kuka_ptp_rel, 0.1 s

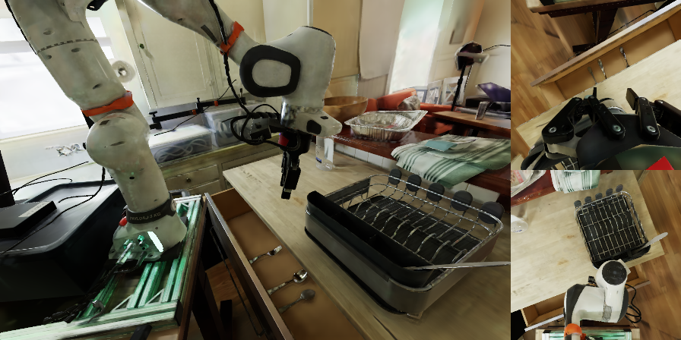R joints 14 -10 -26 -144 -5 123 1, 380 -82 208, -21 5 -98, 17 98 1, 56. Camera 282 -537 497, 6 90 -44, 99 -11 -11

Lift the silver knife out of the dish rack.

PTP_REL {A1 -0.56, A2 0.90, A3 -0.45, A4 1.89, A5 0.38, A6 -0.65, A7 0.57}
GRIP(57.4)
